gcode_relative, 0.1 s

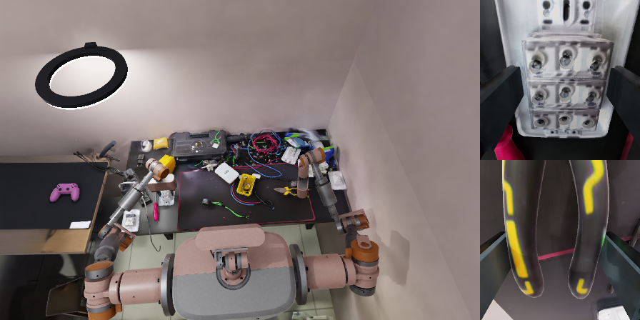R 461 -365 62, -3 -14 -99, 97 -25 0, 58. L 527 338 24, -1 0 -100, 0 -100 0, 58. Camera -158 -16 1353, 55 -3 -84, -7 -100 -1

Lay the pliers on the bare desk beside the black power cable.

T1 G91 G1 X0.4 Y0.4 Z0.2 A0.0 B0.0 C0.0 S41.5
T2 G91 G1 X0.0 Y0.0 Z0.0 A0.0 B0.0 C0.0 S57.8
